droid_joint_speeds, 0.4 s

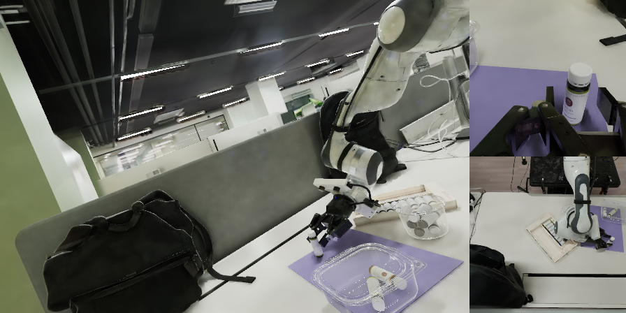R joints -22 62 16 -90 63 113 33, 632 128 48, 6 94 -34, 100 -6 0, 46. Camera 41 584 413, 89 -45 -5, -44 -82 -36

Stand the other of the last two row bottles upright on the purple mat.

[-0.03, -0.02, -0.03, 0.00, -0.02, -0.05, 0.01, 0.45]
